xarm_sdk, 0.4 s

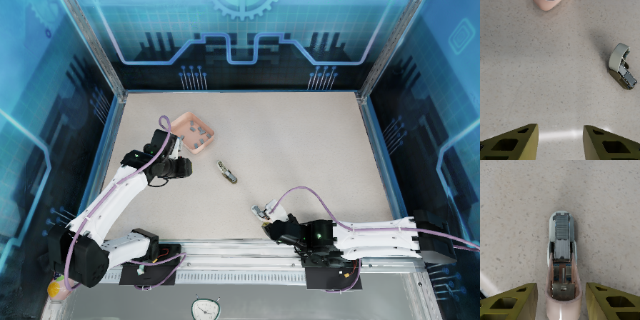R 106 -102 52, 53 44 -72, 66 -76 2, 33. L 252 201 149, 40 -21 -89, 1 -97 23, 32. Camera -169 -1 944, 50 1 -86, 1 -100 0
right.set_servo_cartesian([105.9, -102.0, 51.9, 178.3, -43.6, 42.2])
right.set_gripper_position(303)
left.set_servo_cartesian([251.8, 200.8, 149.0, 165.5, -22.8, 6.6])
left.set_gripper_position(291)

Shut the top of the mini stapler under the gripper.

right.set_servo_cartesian([105.9, -102.2, 51.7, 178.3, -43.7, 42.0])
right.set_gripper_position(208)
left.set_servo_cartesian([251.8, 200.7, 149.1, 165.4, -22.9, 6.5])
left.set_gripper_position(296)
